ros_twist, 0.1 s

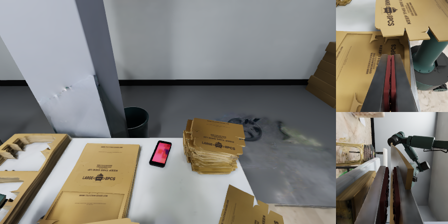R 216 57 134, -19 98 0, 1 0 100, 3. L 353 392 188, 2 -84 -54, -100 -3 1, 0. Base. Camera 204 -1 682, 81 0 -58, 0 -100 0

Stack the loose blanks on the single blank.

right_twist: {linear: {x: 0.005, y: 0.000, z: -0.035}, angular: {x: -0.06, y: 0.01, z: -0.01}}
right_gripper: {position: 0.000}
left_twist: {linear: {x: 0.000, y: 0.000, z: 0.000}, angular: {x: 0.00, y: 0.00, z: 0.00}}
left_gripper: {position: 0.000}
cmd_vel: {linear: {x: 0.000, y: 0.000}, angular: {z: 0.00}}
